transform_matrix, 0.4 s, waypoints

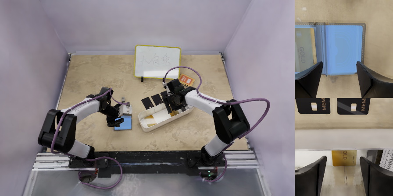R 283 -155 45, 33 11 -94, 40 -92 3, 63. L 217 166 33, -3 -56 -83, -100 -4 6, 63. Camera -159 13 957, 49 -1 -87, -1 -100 1
right matrix: 0.856 0.400 0.328 0.283 0.386 -0.916 0.110 -0.155 0.344 0.032 -0.938 0.045; gripper: 0.063
left matrix: 0.067 -0.997 -0.028 0.217 -0.830 -0.040 -0.556 0.166 0.553 0.061 -0.831 0.033; gripper: 0.063

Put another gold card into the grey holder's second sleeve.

right matrix: 0.849 0.404 0.340 0.284 0.386 -0.914 0.121 -0.157 0.360 0.028 -0.933 0.018; gripper: 0.064
left matrix: 0.067 -0.997 -0.028 0.217 -0.830 -0.040 -0.556 0.166 0.553 0.060 -0.831 0.033; gripper: 0.064
